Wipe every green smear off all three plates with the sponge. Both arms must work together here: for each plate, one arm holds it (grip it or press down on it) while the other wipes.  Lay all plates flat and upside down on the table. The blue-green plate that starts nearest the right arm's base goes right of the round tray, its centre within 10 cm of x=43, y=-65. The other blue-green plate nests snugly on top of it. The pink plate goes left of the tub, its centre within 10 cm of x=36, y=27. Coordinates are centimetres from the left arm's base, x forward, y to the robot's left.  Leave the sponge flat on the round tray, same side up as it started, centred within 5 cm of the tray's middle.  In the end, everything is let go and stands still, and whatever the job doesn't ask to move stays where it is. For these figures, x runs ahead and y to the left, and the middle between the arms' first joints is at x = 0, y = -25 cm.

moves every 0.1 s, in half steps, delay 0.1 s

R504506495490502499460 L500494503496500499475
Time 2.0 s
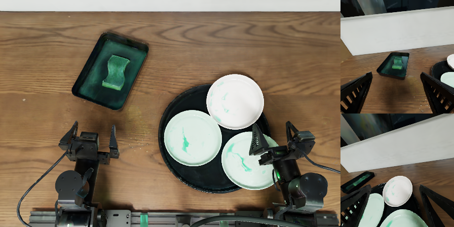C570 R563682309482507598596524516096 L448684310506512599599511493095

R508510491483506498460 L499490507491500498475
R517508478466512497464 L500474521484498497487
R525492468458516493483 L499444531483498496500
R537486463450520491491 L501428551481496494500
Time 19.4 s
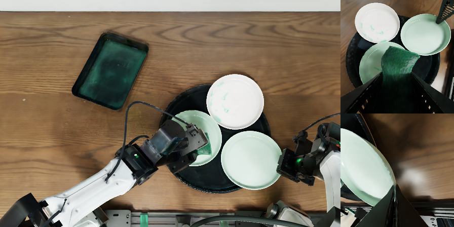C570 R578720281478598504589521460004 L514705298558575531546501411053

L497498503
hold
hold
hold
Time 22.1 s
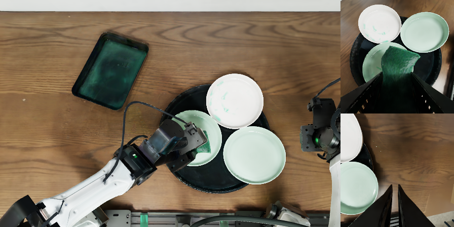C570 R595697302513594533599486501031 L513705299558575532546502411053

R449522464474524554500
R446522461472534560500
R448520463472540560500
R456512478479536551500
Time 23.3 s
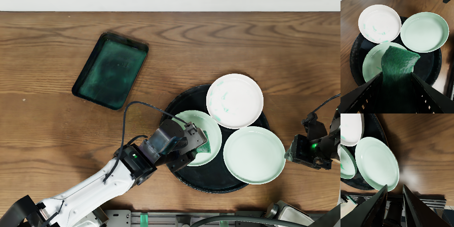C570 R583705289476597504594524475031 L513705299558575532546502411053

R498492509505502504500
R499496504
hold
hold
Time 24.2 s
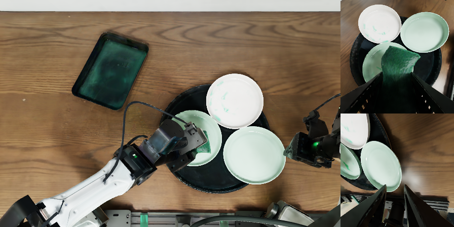C570 R582704291475596507593526475039 L513705299558575532546502411053

R492570467484502494500
R492570467484502494500
R488566471484500494500
R487560475487500497500
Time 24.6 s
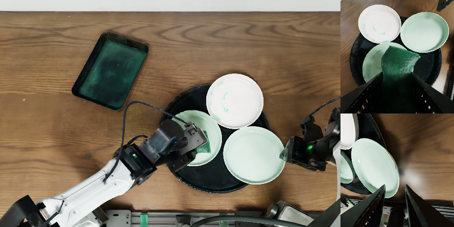C570 R582713289476597505593524472039 L513705299558575532546502411053

R487556475489500498500
R487548475489498498500
R487540475489498498500
R496524483493498496500
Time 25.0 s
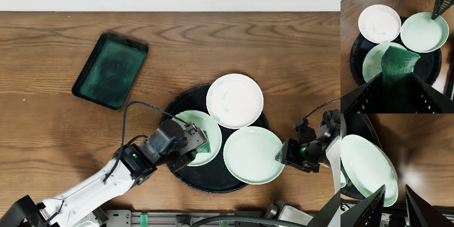C570 R581718289476597504593524471039 L513705299558575532546502411053

R505512491497500495500
R505510491
R504510490
R504510490495500496500
R504510490495500496500
R502510491495498496500
R502510491495498496500
R502510491
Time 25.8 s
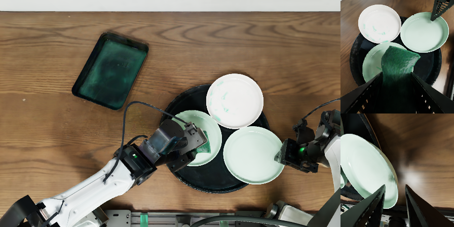C570 R581719289477597504593523471039 L513705299558575532546502411053

R501508490
R498508490
R497506492
R497504495
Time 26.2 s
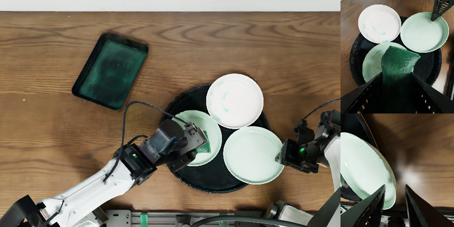C570 R582720288478598502593521470039 L513705299558575532546502411053

R497502497
hold
hold
hold
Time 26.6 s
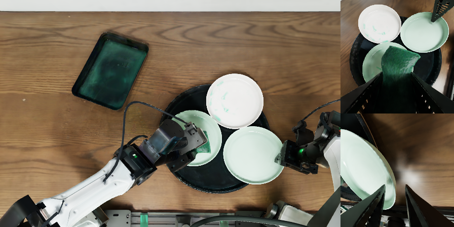C570 R581720288478598502593521470039 L513705299558575532546502411053

hold
R500500500500500500460
R500500500500500500460
R500500500500500500484
hold
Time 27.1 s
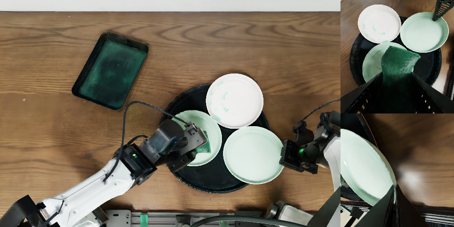C570 R581720288478597502593522470005 L513705299558575532546502411053

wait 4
R500488503504500498496
R503476505505500497496
R502454507507500495496
R503434508508500497496
R512416532518490489496
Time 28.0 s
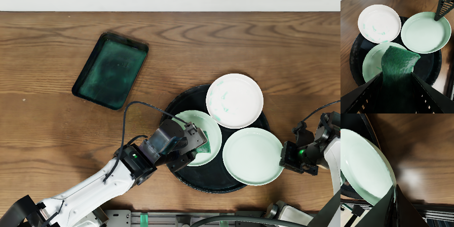C570 R580717285478597499593521469005 L513705299558575532546502411052

R521404555530480484496
R532402579544466474496
R539402589553452467496
R545404597557444459496
